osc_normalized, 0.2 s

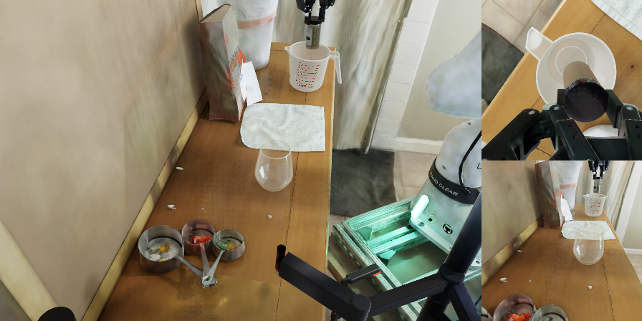R 578 31 222, -3 1 -100, -3 100 1, 44. Camera -415 715 680, 70 -32 -64, -41 -91 0

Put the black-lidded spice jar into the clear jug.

[0.015, -0.011, -0.007, 0.000, 0.000, 0.000, 0.93]
